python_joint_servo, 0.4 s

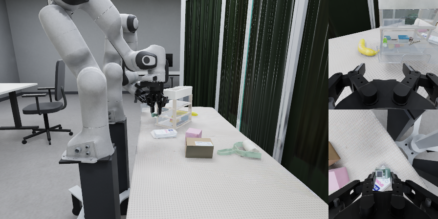R joints 16 -25 19 -165 6 136 112, 273 -88 154, -3 -10 -99, -79 62 -4, 33. L joints 19 7 46 -166 -76 108 127, 265 377 94, 72 -54 -43, -61 -80 -2, 85. Camera 241 -1128 440, 7 96 -26, 100 -7 0
right.servo_j([0.281, -0.443, 0.329, -2.882, 0.098, 2.366, 1.955])
right.gripper.move(0.033)
left.servo_j([0.325, 0.118, 0.802, -2.896, -1.320, 1.890, 2.225])
left.gripper.move(0.085)

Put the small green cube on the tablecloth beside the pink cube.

right.servo_j([0.142, -0.256, 0.252, -2.893, -0.023, 2.587, 1.851])
right.gripper.move(0.017)
left.servo_j([0.336, 0.103, 0.815, -2.879, -1.274, 1.868, 2.182])
